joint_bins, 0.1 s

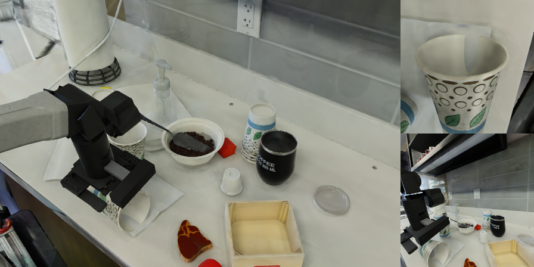R joints 8 79 66 -68 -7 84, 246 98 87, 14 13 -98, -96 -24 -17, 74. Camera 41 -487 696, 50 59 -64, 77 -64 0

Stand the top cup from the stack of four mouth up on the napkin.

128 129 125 131 128 128 255
